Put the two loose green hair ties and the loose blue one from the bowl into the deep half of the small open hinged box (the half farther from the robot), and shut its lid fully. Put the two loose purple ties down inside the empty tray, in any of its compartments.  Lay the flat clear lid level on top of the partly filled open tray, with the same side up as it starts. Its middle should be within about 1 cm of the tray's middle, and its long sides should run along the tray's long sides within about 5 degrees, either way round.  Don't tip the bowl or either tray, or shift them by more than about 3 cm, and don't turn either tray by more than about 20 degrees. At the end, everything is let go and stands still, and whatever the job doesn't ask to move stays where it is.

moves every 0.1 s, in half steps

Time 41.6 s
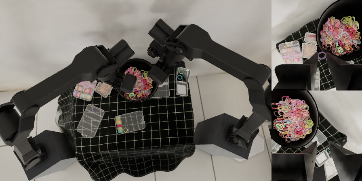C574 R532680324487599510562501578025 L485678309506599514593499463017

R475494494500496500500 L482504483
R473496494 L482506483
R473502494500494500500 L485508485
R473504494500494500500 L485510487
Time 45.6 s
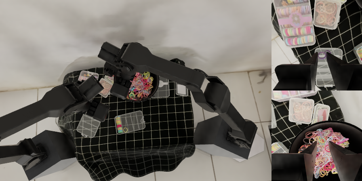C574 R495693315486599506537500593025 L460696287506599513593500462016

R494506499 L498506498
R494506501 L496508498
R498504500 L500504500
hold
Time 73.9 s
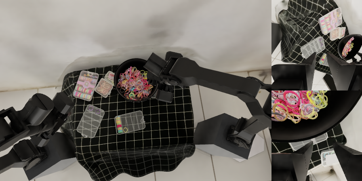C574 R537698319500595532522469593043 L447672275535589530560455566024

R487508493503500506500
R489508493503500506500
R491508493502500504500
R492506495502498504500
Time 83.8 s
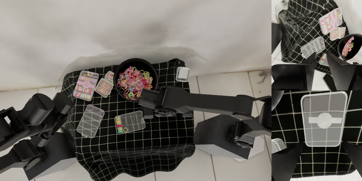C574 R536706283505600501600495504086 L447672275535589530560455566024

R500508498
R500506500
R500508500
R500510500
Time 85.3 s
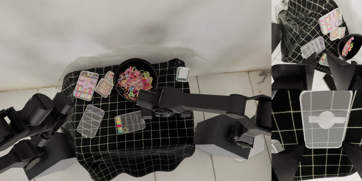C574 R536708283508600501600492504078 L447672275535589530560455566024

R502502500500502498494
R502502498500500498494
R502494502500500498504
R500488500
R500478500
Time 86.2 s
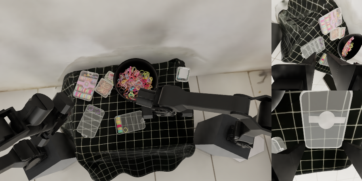C574 R537703283510599500599490504078 L447672275535589530560455566024

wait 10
R490496495500510502500
R479492490500520502500
R475490488500524502500
R475492486500524502500
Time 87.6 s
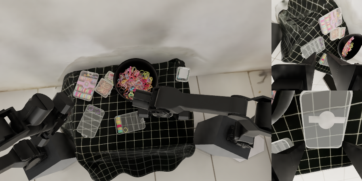C574 R533702281508600501599492492078 L447672275535589530560455566024

R477494486500524500500
R477494486498524500500
R475492488498524502500
R475494488500524502500
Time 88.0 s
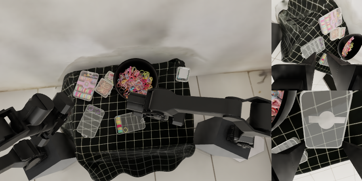C574 R528701279508600499597492475078 L447672275535589530560455566024

R473494486500524500500
R473496488500524500500
R473496488498524500500
R475498490498524500500
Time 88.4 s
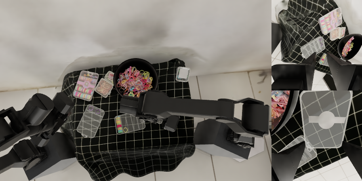C574 R522700277507600499591493459078 L447672275535589530560455566024

R475496490500524502500
R471498492500524502500
R471498490500526502500
R473498490498526500500
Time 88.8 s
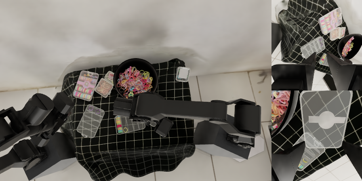C574 R516699275506600498583494444078 L447672275535589530560455566024

R473500492498524500500
R473500494498524500500
R471500494500526502500
R471498492500526502500
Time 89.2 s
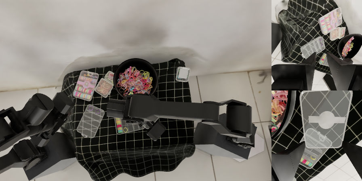C574 R512699274505600497573494432078 L447672275535589530560455566024

R471500492500524500500
R471500492500524500500
R471502494500524502500
R474502496498526502500
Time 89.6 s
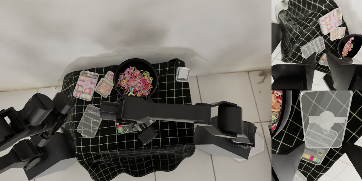C574 R505700273504600498559496419078 L447672275535589530560455566024

R472502496498526502500
R472500496498526500500
R484500497500516500500
R488502495500512500500
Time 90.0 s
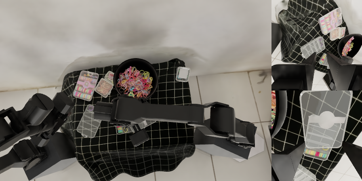C574 R501700272503600497547496412078 L447672275535589530560455566024

R484504497500514500500
R482502498500516500500
R484502497500514500500
R486502497498512500500
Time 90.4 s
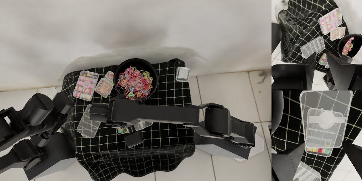C574 R497700271502600497538497408078 L447672275535589530560455566024

R486504497498512500500
R486502495500512500500
R488502497500510500500
R488502499500508500500
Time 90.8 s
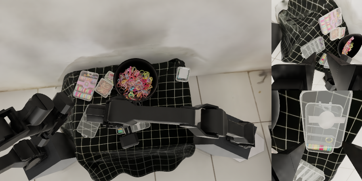C574 R495700271502600497531497405078 L447672275535589530560455566024

R490502501500506500500
R492504499500506500500
R492502499500506500500
R492502499500506500500
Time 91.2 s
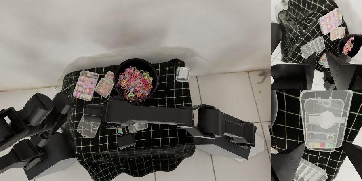C574 R493701271501600497527497404078 L447672275535589530560455566024

R492502499
R492502501500504500500
R492502499
R492502499
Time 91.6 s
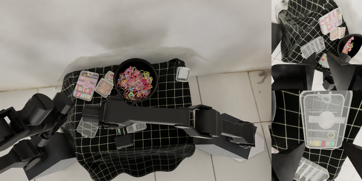C574 R491701271501600497525497403078 L447672275535589530560455566024

R492502497500502500500
R492504497
R494504499500504500500
hold
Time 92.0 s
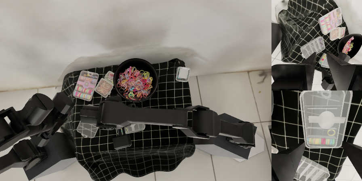C574 R490701270501600497523497403078 L447672275535589530560455566024

hold
hold
hold
R500506500498500498500
R500512502
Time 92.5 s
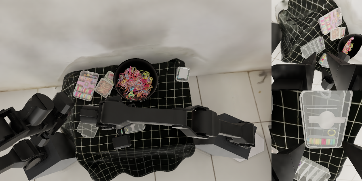C574 R490702270501600497523497403078 L447672275535589530560455566024

R500514500
R500510500
R500504498
hold
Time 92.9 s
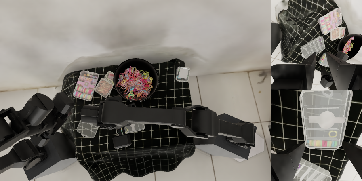C574 R490704271501600497523497403078 L447672275535589530560455566024

R502502500498500500514
R500502498498500500509
R502500500498500500506
R500500500
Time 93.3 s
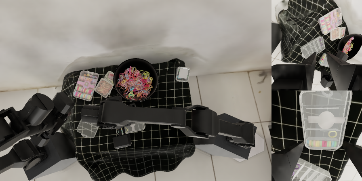C574 R490704270501600496523496403086 L447672275535589530560455566024

hold
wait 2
R500494500
R500488500
R500478500
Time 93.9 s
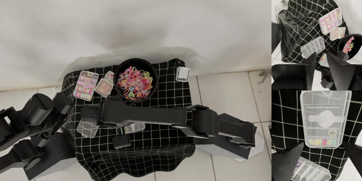C574 R489702271500600496523496403086 L447672275535589530560455566024

R500472500
R495456488501500508500
R490444475501500514500
R485440465500500520500
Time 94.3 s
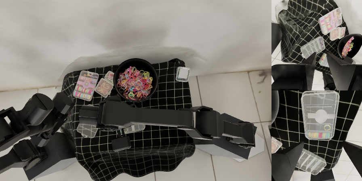C574 R488693267495600496523498403086 L447672275535589530560455566024

R485442465500500520500
R492468481501500512500
R498488496
hold
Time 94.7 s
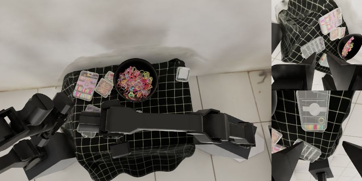C574 R487687264488599496523499403086 L447672275535589530560455566024

hold
hold
hold
hold
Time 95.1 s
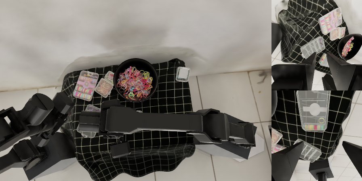C574 R487687264488599496523499403086 L447672275535589530560455566024

hold
hold
hold
hold
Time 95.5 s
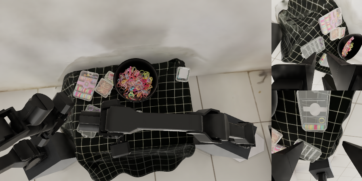C574 R487687264488599496523499403086 L447672275535589530560455566024

hold
hold
hold
hold
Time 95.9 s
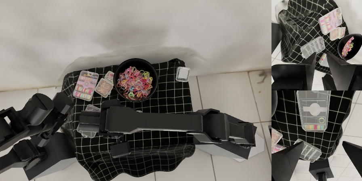C574 R487687264488599496523499403086 L447672275535589530560455566024

done
